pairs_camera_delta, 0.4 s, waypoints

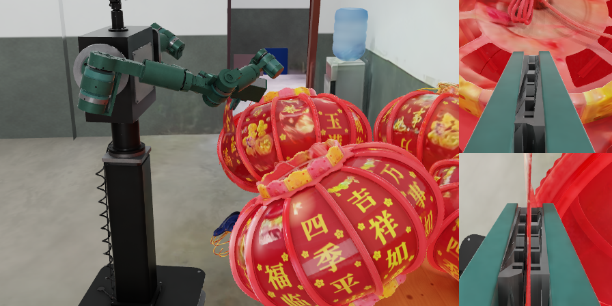R 14 -180 1985, -30 49 82, 95 18 24, 3. L 108 -243 2256, 76 39 -51, -51 -13 -85, 0. Camera 943, 0 -94 -34

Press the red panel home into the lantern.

R: position x=+1 y=+1 z=-1 rotation rx=-0.2 ry=+0.0 rz=+0.3 grip=-3 | L: position x=-24 y=+5 z=-7 rotation rx=-1.5 ry=-0.5 rz=-0.7
